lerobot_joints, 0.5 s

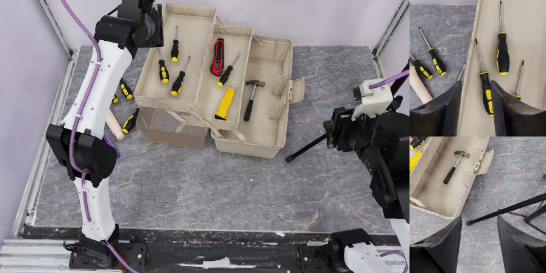R joints 10 40 57 -37 1 0, 248 -255 306, 92 17 -34, 18 -98 0, 46. L joints -17 114 130 -54 -14 -10, 505 193 313, 80 2 -60, 1 -100 -1, 33. Camera -169 17 962, 50 3 -87, 2 -100 -3
{"right_j1.pos": 10.5, "right_j2.pos": 40.2, "right_j3.pos": 57.1, "right_j4.pos": -36.7, "right_j5.pos": 0.5, "right_j6.pos": 0.3, "right_grip.pos": 51, "left_j1.pos": -16.5, "left_j2.pos": 114.2, "left_j3.pos": 129.8, "left_j4.pos": -53.6, "left_j5.pos": -14.3, "left_j6.pos": -10.2, "left_grip.pos": 37}

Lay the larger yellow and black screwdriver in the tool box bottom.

{"right_j1.pos": 10.5, "right_j2.pos": 40.2, "right_j3.pos": 57.1, "right_j4.pos": -36.7, "right_j5.pos": 0.5, "right_j6.pos": 0.3, "right_grip.pos": 51, "left_j1.pos": -2.7, "left_j2.pos": 114.7, "left_j3.pos": 133.9, "left_j4.pos": -57.2, "left_j5.pos": 1.5, "left_j6.pos": -12.0, "left_grip.pos": 36}
